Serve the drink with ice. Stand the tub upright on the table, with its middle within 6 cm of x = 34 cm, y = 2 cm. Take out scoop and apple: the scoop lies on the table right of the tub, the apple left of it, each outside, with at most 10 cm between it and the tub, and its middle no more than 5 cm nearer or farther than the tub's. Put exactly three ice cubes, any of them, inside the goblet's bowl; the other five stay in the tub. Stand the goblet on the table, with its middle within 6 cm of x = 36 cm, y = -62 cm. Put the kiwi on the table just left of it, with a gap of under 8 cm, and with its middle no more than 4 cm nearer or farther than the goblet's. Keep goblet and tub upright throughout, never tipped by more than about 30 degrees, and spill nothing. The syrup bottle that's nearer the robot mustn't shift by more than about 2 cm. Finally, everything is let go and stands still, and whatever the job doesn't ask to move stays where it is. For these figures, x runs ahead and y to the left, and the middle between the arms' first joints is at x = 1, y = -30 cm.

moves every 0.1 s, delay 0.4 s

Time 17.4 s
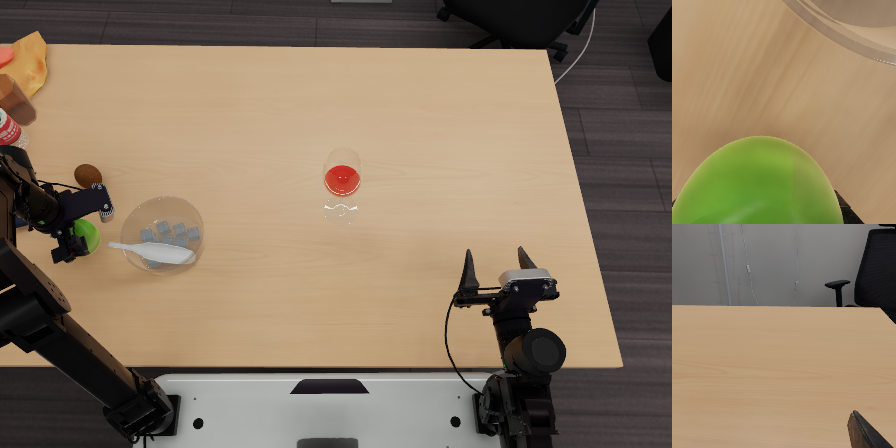C566 R574687319493503600600503507088 L379714335507600500545497411067

L503498504502501498518
L503497504502501498512
L503498504
L502498503
L501499501
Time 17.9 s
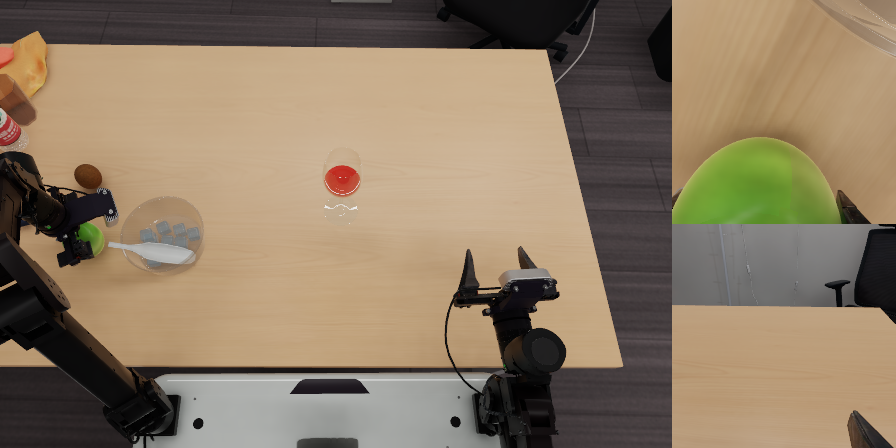C566 R574687319493503600600503507088 L378718336507600501544498410077

hold
hold
hold
hold
hold
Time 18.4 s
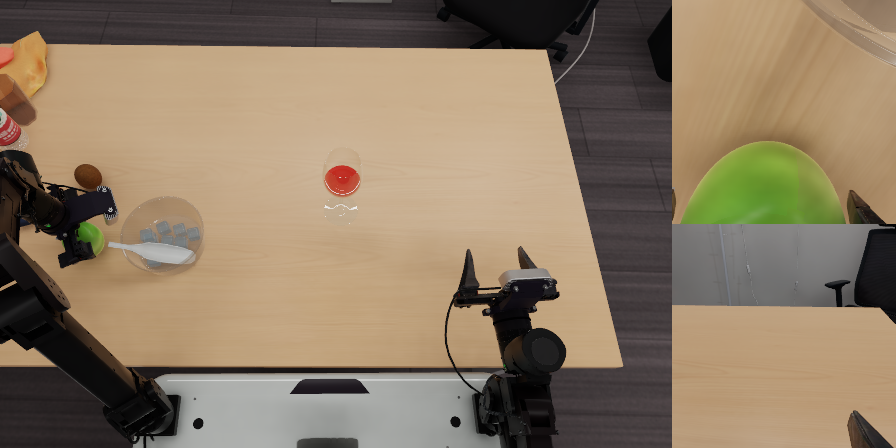C566 R574687319493503600600503507088 L379718337508600503543499410084

L500492500
L500484500500502499500
L505467499501506497500
L511455496501509495500
L530452491502516492500
L546456486501522489500
L554465485501524487460
L552472487502523488460
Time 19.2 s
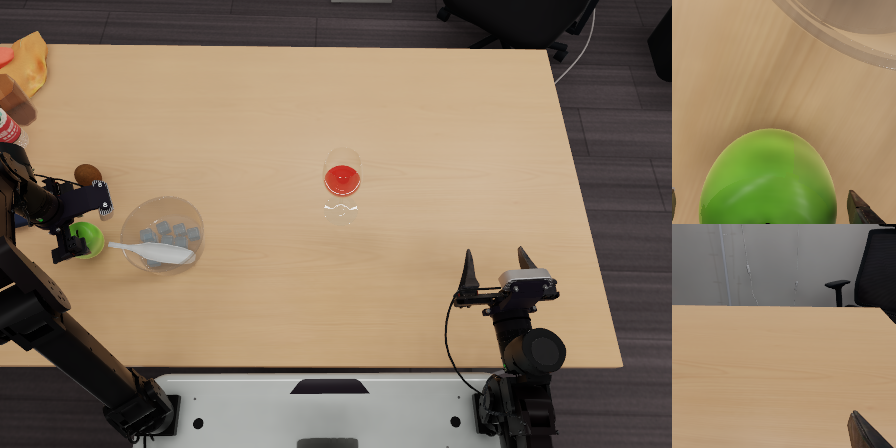C566 R574687319493503600600503507088 L380710337510599503539499408084

L538481490501517491461
L527487493500512493480
L512494496500506497492
L505497498
hold
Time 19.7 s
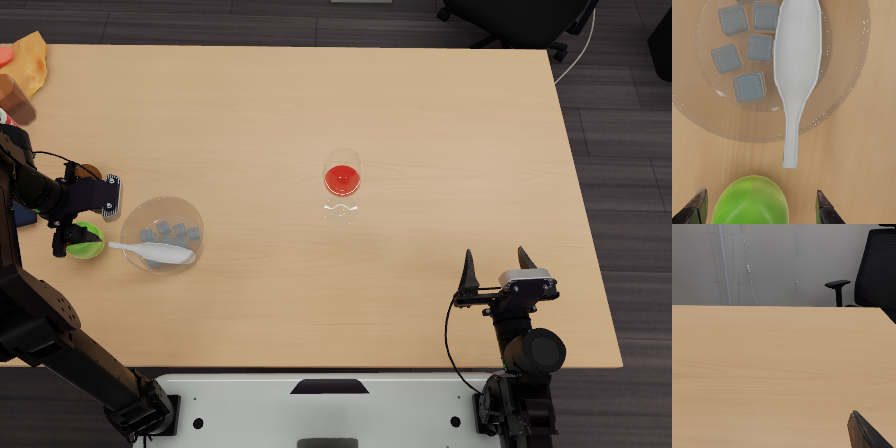C566 R574687319493503600600503507088 L399692332527596501508499400046

hold
hold
L499506498500500505500
L497511497500500511500
L492522497500499522500
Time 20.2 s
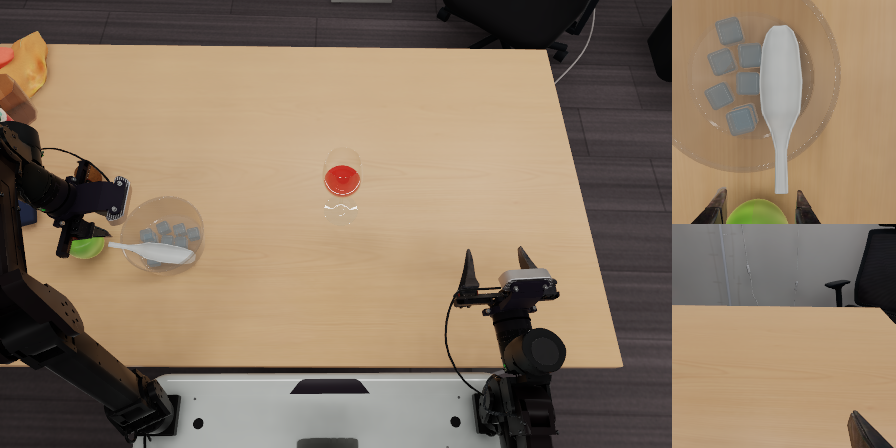C566 R574687319493503600600503507088 L403690331530595499500499400033

L487529497501498530500
L486531499502498527500
L486529502502498520500
L488525504502498512500
L491522505502498507500
L494512505502499504500
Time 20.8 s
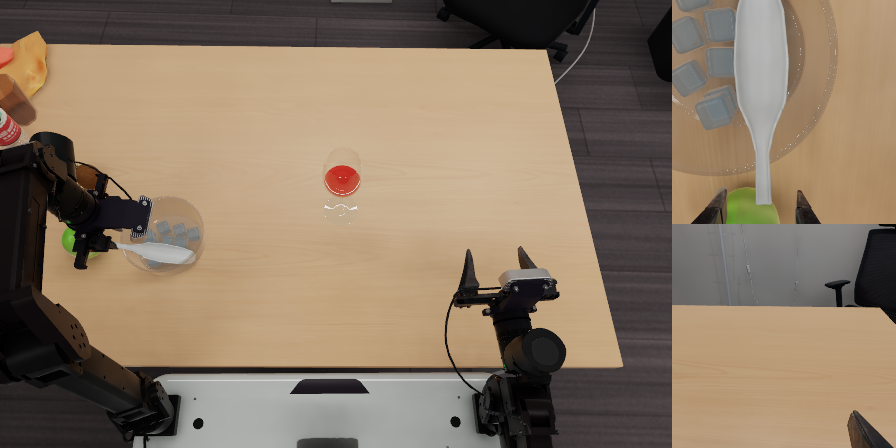C566 R574687319493503600600503507088 L403699328506600497498497400033

L496505503
L497502502501499502468
L497501501500499502468
L496500502500499502481
L497500502500499501487
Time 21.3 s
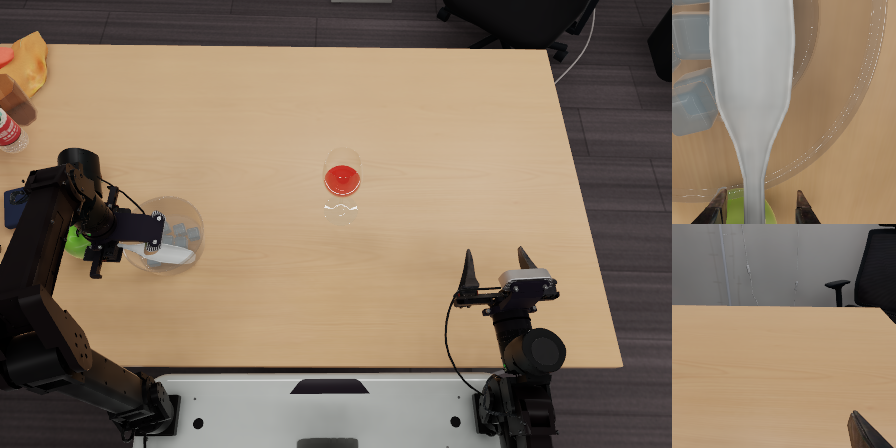C566 R574687319493503600600503507088 L401708328493600499500499400033

L497501501500499501487
L498501501500499501487
L498501501
hold
hold
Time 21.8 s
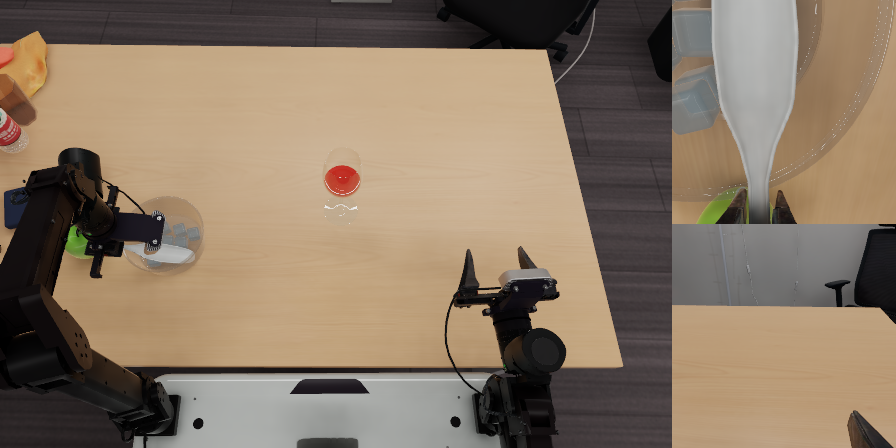C566 R574687319493503600600503507088 L400708328492600499500499400014

hold
L495494501500500494490
L491487501500500488490
L489475498500500475490
L491466494500500465490
L513474491502490469490
